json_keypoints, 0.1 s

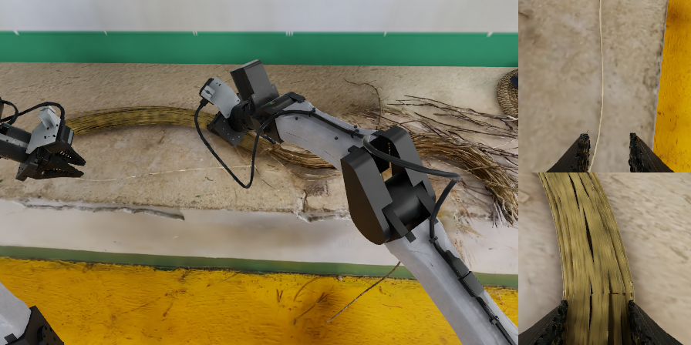R 518 152 15, 38 69 -62, 90 -43 7, 37. L 353 400 66, 10 -63 -77, -99 -17 1, 27. Camera -24 -15 646, 54 8 -83, 7 -100 -5
{"right": {"points": [473.1, 69.1, 89.4, 492.8, 164.2, 13.4, 544.0, 139.8, 17.4]}, "left": {"points": [340.1, 475.7, 158.4, 329.2, 396.2, 66.0, 375.9, 404.4, 65.7]}}

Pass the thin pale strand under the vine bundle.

{"right": {"points": [471.5, 64.6, 92.0, 502.1, 156.5, 19.1, 533.5, 141.3, 21.4]}, "left": {"points": [341.1, 470.2, 154.5, 330.2, 390.5, 62.3, 377.1, 398.8, 62.0]}}
